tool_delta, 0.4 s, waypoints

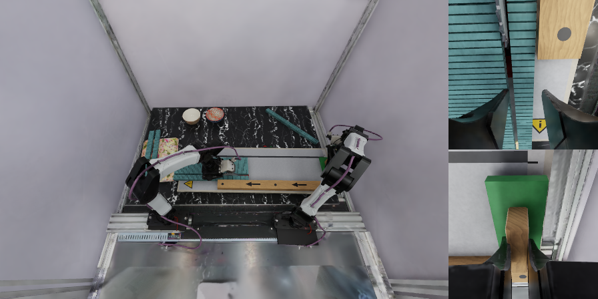R 530 889 470, 0 99 17, 100 0 -2, 20. L -85 886 421, 27 96 -1, -2 0 -100, 41. Camera 979, -2 84 54, 100 2 0

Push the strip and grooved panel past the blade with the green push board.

R500500500500500501483 L496500508501500500500
